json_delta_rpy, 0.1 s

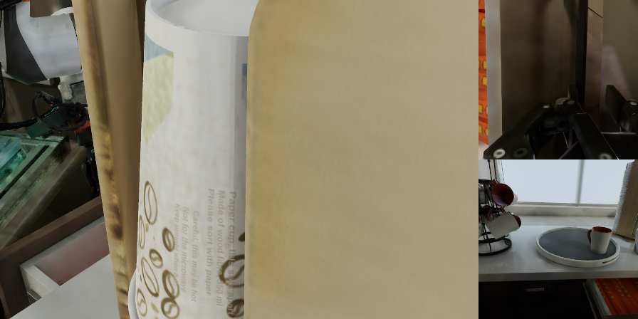R 229 120 -116, 35 -48 -80, -73 40 -56, 31. Camera 600 -618 483, -17 83 -53, 98 20 0

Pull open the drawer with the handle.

{"arm": {"grip": 0.35}}
